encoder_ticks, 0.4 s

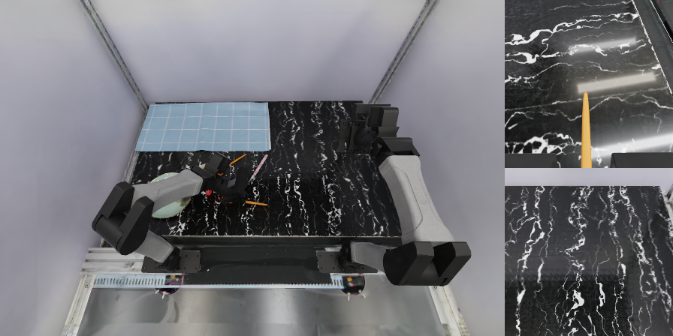R joints -1 72 72 -42 1 0, 337 -312 225, 74 -2 -67, -3 -100 1, 74. L joints -33 89 47 -22 42 55, 215 58 46, -10 -75 -66, -99 15 -2, 6. Camera -116 9 853, 51 1 -86, 0 -100 -1
2041,2872,2867,1575,2056,2051,74,1668,3060,2588,1800,2529,2676,6

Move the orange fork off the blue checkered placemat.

2041,2872,2867,1575,2056,2051,74,1660,3081,2544,1839,2524,2677,0
